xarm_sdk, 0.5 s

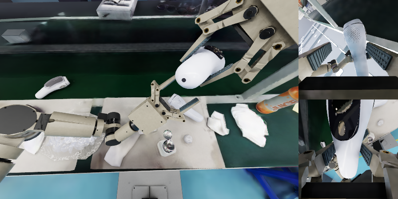R 522 -91 380, 8 41 -91, -72 -61 -34, 52. L 526 -100 312, 35 -74 58, 58 65 49, 75. Base. Head 0 63. Camera 383 0 527, 45 0 -89, -1 -100 0
right.set_servo_cartesian([522.5, -91.2, 380.0, -159.6, 14.3, -44.7])
right.set_gripper_position(581)
left.set_servo_cartesian([526.0, -100.5, 312.0, 40.2, 41.1, -12.8])
left.set_gripper_position(845)
base.move(0.0, 0.0, 0.0)
head.move(-0.1, 62.9)

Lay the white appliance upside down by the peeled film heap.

right.set_servo_cartesian([522.4, -91.2, 380.1, -159.6, 14.1, -44.7])
right.set_gripper_position(111)
left.set_servo_cartesian([532.0, -88.3, 341.8, 20.5, 44.5, -34.1])
left.set_gripper_position(850)
head.move(0.0, 62.8)
